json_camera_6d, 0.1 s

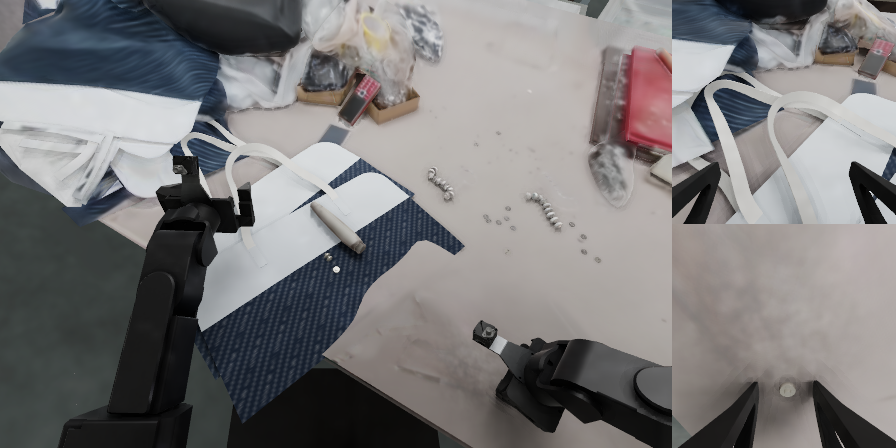R 280 260 482, -3 51 86, 68 -62 40, 42. L -212 -67 545, 1 -62 79, 100 3 1, 99. Base. Camera 553, 3 -51 -86
{"right": {"position": [0.280, 0.260, 0.482], "rotation": [-0.733, -0.595, 0.330, 0.680, -0.618, 0.396], "gripper": 0.042}, "left": {"position": [-0.212, -0.067, 0.545], "rotation": [0.027, -0.787, -0.616, 1.000, 0.028, 0.009], "gripper": 0.099}, "base": [0.000, 0.000, 0.000]}

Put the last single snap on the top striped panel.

{"right": {"position": [0.280, 0.258, 0.483], "rotation": [-0.736, -0.595, 0.322, 0.676, -0.625, 0.391], "gripper": 0.024}, "left": {"position": [-0.212, -0.067, 0.545], "rotation": [0.027, -0.787, -0.616, 1.000, 0.027, 0.008], "gripper": 0.099}, "base": [0.000, 0.000, -0.001]}
